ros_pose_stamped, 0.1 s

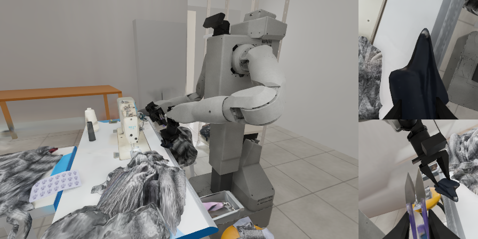R 425 -115 141, -14 99 -3, 88 11 -46, 20. L 439 78 63, 9 -34 -94, -94 -34 3, 35. Camera 684 955 537, -32 -88 -34, -94 34 0
right_pose: {position: {x: 0.4252, y: -0.1153, z: 0.1408}, orientation: {x: -0.587, y: -0.415, z: -0.318, w: 0.618}}
right_gripper: {position: 0.0205}
left_pose: {position: {x: 0.4388, y: 0.0779, z: 0.0626}, orientation: {x: 0.807, y: -0.562, z: 0.138, w: 0.114}}
left_gripper: {position: 0.0351}

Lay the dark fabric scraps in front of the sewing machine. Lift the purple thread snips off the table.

right_pose: {position: {x: 0.4208, y: -0.1094, z: 0.1506}, orientation: {x: -0.560, y: -0.385, z: -0.331, w: 0.654}}
right_gripper: {position: 0.0002}
left_pose: {position: {x: 0.4699, y: 0.0331, z: 0.0642}, orientation: {x: 0.767, y: -0.617, z: 0.138, w: 0.111}}
left_gripper: {position: 0.0000}
